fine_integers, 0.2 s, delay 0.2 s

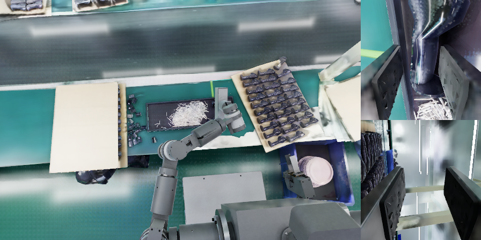R 244 -209 107, 95 21 25, -25 0 97, 31. L 557 74 32, 41 -2 -91, -91 5 -41, 28. Camera 168 293 1139, 27 -2 -96, -8 -100 0
24390,-20890,10711,8923,11782,14499,3077,55670,7351,3198,-19332,20512,-4400,2783

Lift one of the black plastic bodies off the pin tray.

24395,-20896,10728,8922,11778,14501,2922,55971,7339,2220,-19354,20518,-4386,2736
